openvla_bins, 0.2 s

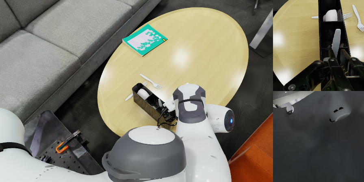R 127 74 950, -49 -6 87, 72 -59 36, 17. Camera 964, -1 -56 -83

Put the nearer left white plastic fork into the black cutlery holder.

129 126 123 128 128 128 71
